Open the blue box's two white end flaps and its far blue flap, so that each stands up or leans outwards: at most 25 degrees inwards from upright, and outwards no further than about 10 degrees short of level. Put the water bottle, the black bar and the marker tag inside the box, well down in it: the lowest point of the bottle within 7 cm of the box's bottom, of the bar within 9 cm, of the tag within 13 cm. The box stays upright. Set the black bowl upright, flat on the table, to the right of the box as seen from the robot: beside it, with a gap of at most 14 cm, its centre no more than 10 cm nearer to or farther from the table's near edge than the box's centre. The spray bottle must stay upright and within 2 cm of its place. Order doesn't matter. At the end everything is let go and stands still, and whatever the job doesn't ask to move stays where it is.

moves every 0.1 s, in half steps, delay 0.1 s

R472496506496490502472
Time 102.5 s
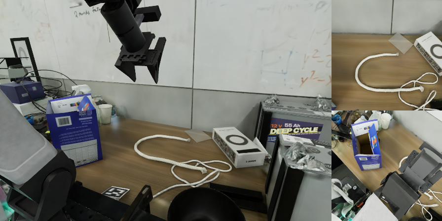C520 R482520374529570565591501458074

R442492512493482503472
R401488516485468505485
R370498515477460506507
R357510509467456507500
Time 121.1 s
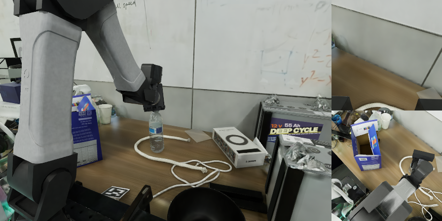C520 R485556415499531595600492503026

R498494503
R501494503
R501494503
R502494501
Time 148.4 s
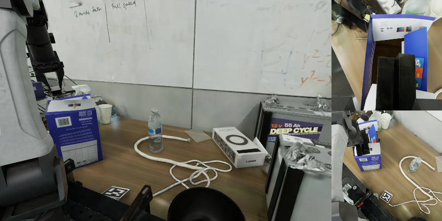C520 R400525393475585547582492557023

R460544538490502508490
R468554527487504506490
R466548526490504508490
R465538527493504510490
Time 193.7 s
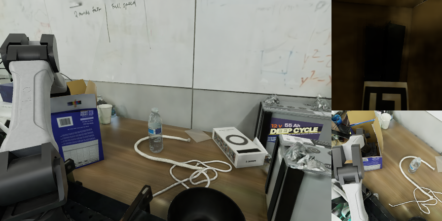C520 R409594404516595526583473549058

hold
R503498499
R504498498
R505498496
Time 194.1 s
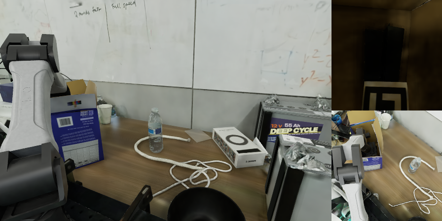C520 R409594404515595527583473548058

R505498496
R504498498
R502494501
R501494503
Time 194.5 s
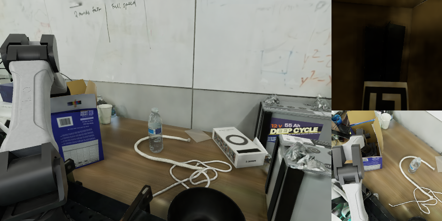C520 R409595404516595526583473548058

R499494502
R499494502
R499494502
R499494502
R499494502
R499494502
R499496502
R499496502
R499496502
R500496500
R500496500500500500514
R499496502500500500511
R499496502500500500510
R500496500
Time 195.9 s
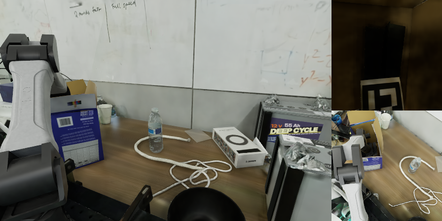C520 R409595404516595526583473548069

R500496500
hold
hold
R500484500501498503500
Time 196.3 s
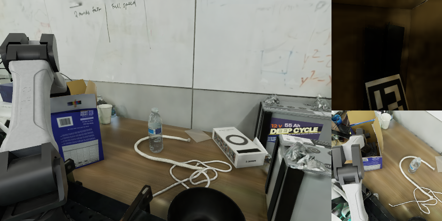C520 R409594404516595527583473548067

R500470500501496506500
R497452501501492510479
R495446497498490513479
R496436488496490514490
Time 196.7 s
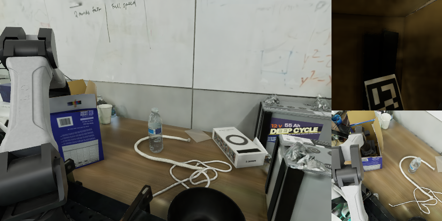C520 R408586406513594532584473548037

R496432481491492513509
R494420472490494515500
R492408473490496515500
R490396479492494519500
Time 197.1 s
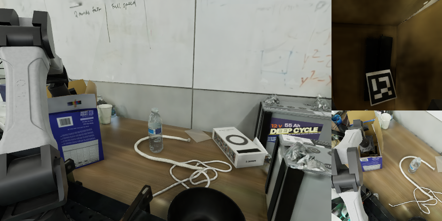C520 R407572404507594532584477549045

R490388482495494523500
R495390482497494522500
R497394479497494519500
R496398481501494517500
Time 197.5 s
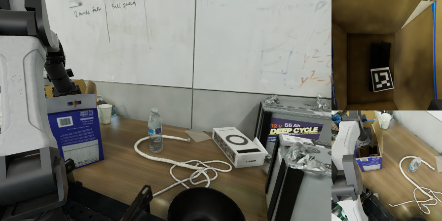C520 R406552404498593536586483548045

R495398482503492517500
R497392479507496519500
R501384477512500522500
R512378472516508527500
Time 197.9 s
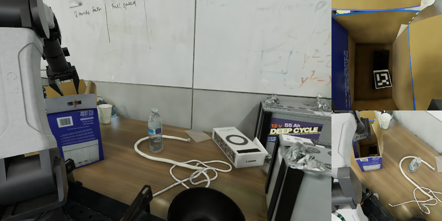C520 R406533403490589544587486547045

R519378467521514530500
R554406473521520530500
R585440480520522528500
R611500492512522522500
